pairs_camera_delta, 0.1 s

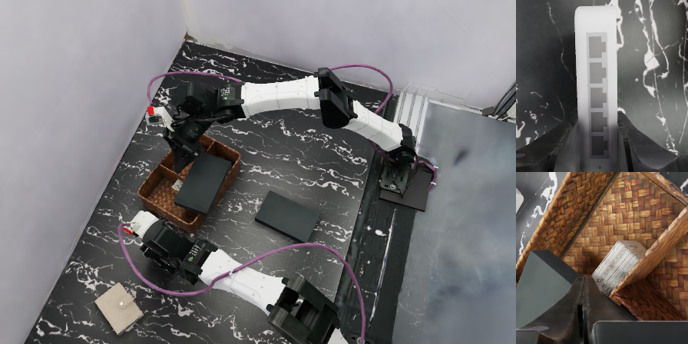R -214 -14 1169, -67 68 29, -13 -50 86, 0. L -226 204 1106, -54 0 84, 56 -75 36, 22. Camera 1166, 0 -46 -89

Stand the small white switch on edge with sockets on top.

R: position x=+0 y=-1 z=-4 rotation rx=-0.1 ry=-0.4 rz=+0.0 | L: position x=-15 y=+9 z=+4 rotation rx=+0.1 ry=-3.3 rz=-0.6 grip=-22
